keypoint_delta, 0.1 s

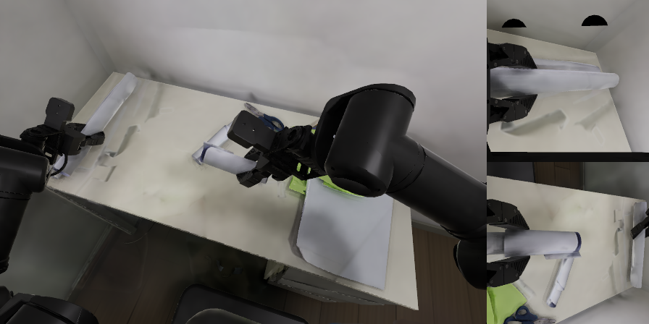R 7 538 291, -42 86 29, 36 -14 92, 46. L -495 640 480, -9 71 70, 89 38 -27, 44. Camera 701, 0 87 50, 100 0 0

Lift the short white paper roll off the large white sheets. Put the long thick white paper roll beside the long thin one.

R500500500502499504499501496 L494519499496500501504504499
